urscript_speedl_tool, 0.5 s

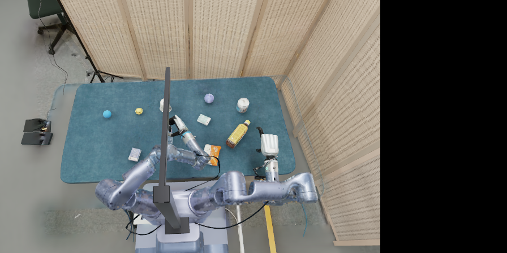R 351 1090 488, -51 71 49, -3 -58 81, 101, tips -42 73 130, -47 160 128, -50 72 89, -62 74 75, -78 69 66. L -124 1152 578, -83 55 5, 6 0 100, 27, tips -18 87 118, -4 114 153, 16 64 116, 31 67 102, 47 63 92. Camera 1322, 0 89 46, 100 0 0

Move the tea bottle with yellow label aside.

speedl(in_tool([0.000, 0.000, 0.000, 0.00, 0.00, 0.00]), a=5) # right
rq_move(0) # right
set_thumb([0.000, 0.000, 0.000]) # right
set_index([0.000, 0.000, 0.000]) # right
set_middle([0.000, 0.000, 0.000]) # right
set_ring([0.000, 0.000, 0.000]) # right
set_little([0.000, 0.000, 0.000]) # right
speedl(in_tool([-0.003, 0.002, 0.001, 0.00, 0.00, -0.01]), a=5) # left
rq_move(125) # left
set_thumb([0.000, -0.006, 0.009]) # left
set_index([-0.002, 0.019, 0.003]) # left
set_middle([0.000, 0.000, 0.000]) # left
set_ring([0.000, 0.000, 0.000]) # left
set_little([0.000, 0.000, 0.000]) # left
